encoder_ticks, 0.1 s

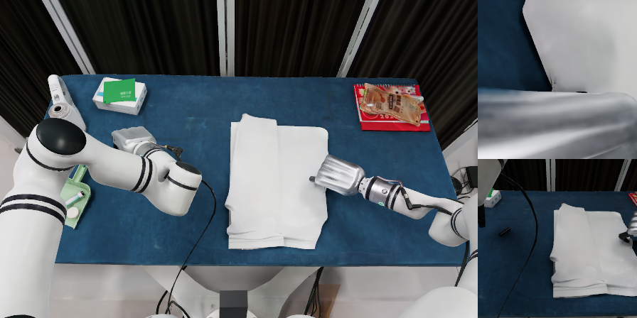R joints 39 -90 -8 -42 -120 66 3, 402 -245 12, 2 10 -100, 37 92 10, 9, tips -18 98 106, -37 112 135, -42 82 97, -58 80 90, -63 82 58. L joints -78 -96 -20 -85 -35 94 64, 427 243 81, -1 1 -100, 89 45 -1, 45, tips 8 89 126, 23 124 146, 29 82 92, 42 78 76, 60 72 74. Camera 21 -2 842, 48 -1 -88, 1 -100 1
2487,1021,1963,1566,688,2800,2082,9,-18,98,106,-37,112,135,-42,82,97,-58,80,90,-63,82,58,1158,954,1823,1083,1647,3115,2780,45,8,89,126,23,124,146,29,82,92,42,78,76,60,72,74

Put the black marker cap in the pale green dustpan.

2487,1021,1963,1566,688,2800,2082,0,-18,98,106,-36,111,135,-42,82,97,-58,80,90,-63,82,58,1106,884,1780,1239,1602,3112,2817,52,8,89,126,23,125,146,29,82,92,42,78,76,60,72,74
